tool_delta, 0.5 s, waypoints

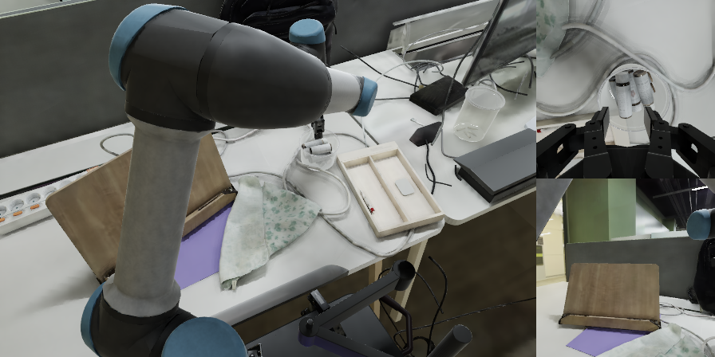R 129 734 826, 16 99 4, -12 -2 99, 40. Camera 875, 0 75 66, 100 0 0

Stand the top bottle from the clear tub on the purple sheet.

R489512519501500490501
